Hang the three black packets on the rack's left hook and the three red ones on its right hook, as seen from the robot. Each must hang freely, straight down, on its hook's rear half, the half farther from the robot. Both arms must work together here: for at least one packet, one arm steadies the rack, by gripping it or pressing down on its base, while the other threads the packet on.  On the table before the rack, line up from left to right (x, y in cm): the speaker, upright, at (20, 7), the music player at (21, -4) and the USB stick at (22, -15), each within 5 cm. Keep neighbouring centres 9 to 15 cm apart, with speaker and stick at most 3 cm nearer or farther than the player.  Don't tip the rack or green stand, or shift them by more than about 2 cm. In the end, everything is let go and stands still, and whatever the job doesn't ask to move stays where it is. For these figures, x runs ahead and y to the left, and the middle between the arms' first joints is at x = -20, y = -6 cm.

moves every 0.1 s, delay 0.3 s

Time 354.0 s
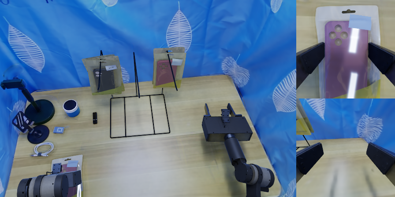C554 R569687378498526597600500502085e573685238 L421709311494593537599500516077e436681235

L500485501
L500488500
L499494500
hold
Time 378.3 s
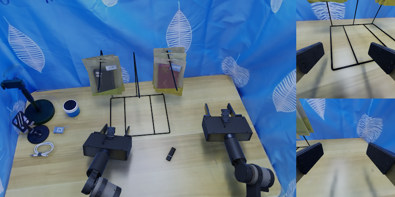C554 R569687378498526597600500502085e573685238 L461701361511550586599495490086e429684236

L419496494499488502500e489502499
L439496493499491502500e492502499
L465497495500494501500e495501500
L487499498e498500499
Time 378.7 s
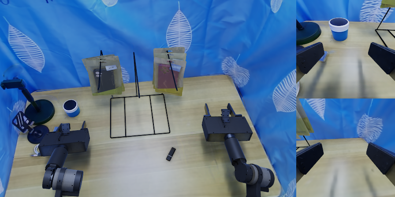C554 R569687378498526597600500502085e573685238 L417699362490552585599498513086e424685235

L498500499
hold
hold
hold
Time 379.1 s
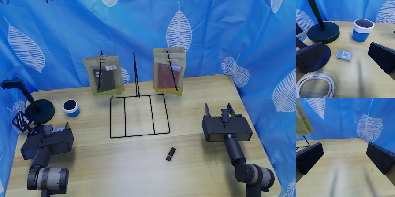C554 R569687378498526597600500502085e573685238 L404699360483553583598500520086e422686235

L498505503500500500495
L497510506500501500495
L497512507500501500490
L497512507500500500490
L497512507500500500490
L498506505500500500490
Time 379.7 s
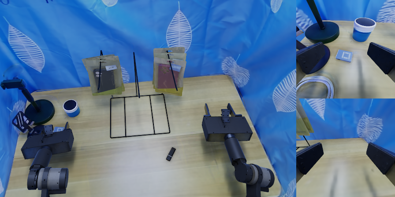C554 R569687378498526597600500502085e573685238 L403701361484552584598500519080e421686235

L499507502500500500490
L500510502500500500491
L500511502500500500495
L500507501
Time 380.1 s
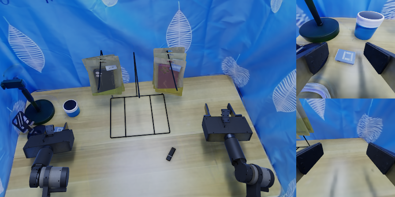C554 R569687378498526597600500502085e573685238 L402705364484552584598500519066e420686236

L500504501
L500504500
L500503500500500500495
L500501500500500500495
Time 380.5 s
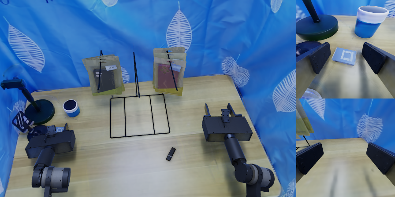C554 R569687378498526597600500502085e573685238 L403708365484552584598499519060e420686236

L500500500500500500490
L500500500500500500490
L500500500500500500490
L500500500500500500490
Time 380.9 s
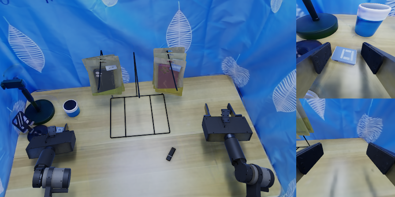C554 R569687378498526597600500502085e573685238 L403709365484552584598499519054e419686235

L500500500500500500490
L500500500500500500495
L500500500500500500495
L500495498500500500495
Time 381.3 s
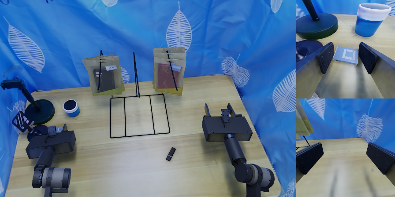C554 R569687378498526597600500502085e573685238 L403709365484552584598499519046e419686235

L500488497500500500505
L500486497
L501487497
L501486497
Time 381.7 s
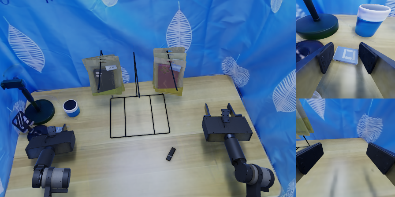C554 R569687378498526597600500502085e573685238 L402708364484552584598499520046e419686235

L501486498
L501492499
hold
hold
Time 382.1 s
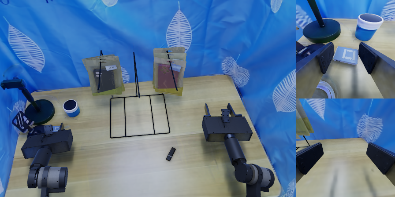C554 R569687378498526597600500502085e573685238 L402703363483553583598500520046e420686236

hold
L507501500500501500500e500500500
L526501500499504500500e502500498
L551502498499508500500e505500497
L572502494500512499500e506500494
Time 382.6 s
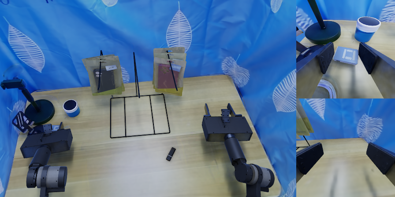C554 R569687378498526597600500502085e573685238 L402702362483553583598500520046e420686236

L588502488500515499500e507500493
L597501481499516499500e508500494
L600501472499517500500e508500493
L597501465500517501500e507500492
